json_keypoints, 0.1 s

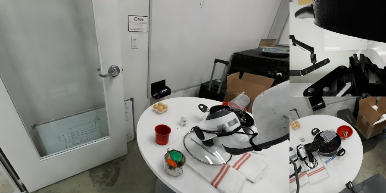R 553 -107 173, -9 -100 4, 100 -9 0, 4. Camera 328 713 595, 72 -51 -46, -57 -82 2
{"arm": {"points": [563.0, 12.0, 168.4, 540.5, -106.4, 173.0, 564.7, -108.6, 172.9]}}

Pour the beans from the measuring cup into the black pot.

{"arm": {"points": [564.4, 11.4, 170.9, 543.3, -107.1, 175.1, 563.5, -109.0, 175.1]}}
